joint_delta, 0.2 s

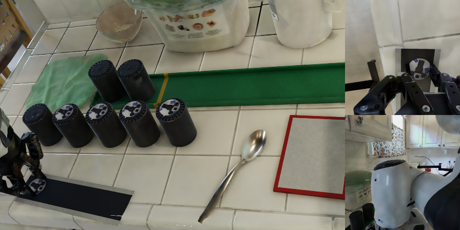R joints 50 44 -2 -109 6 154 140, 414 452 13, -1 1 -100, 99 -13 -1, 38. Camera 0 -202 708, 60 39 -70, 24 -92 -31

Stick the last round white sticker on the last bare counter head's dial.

R503447495476496465504462
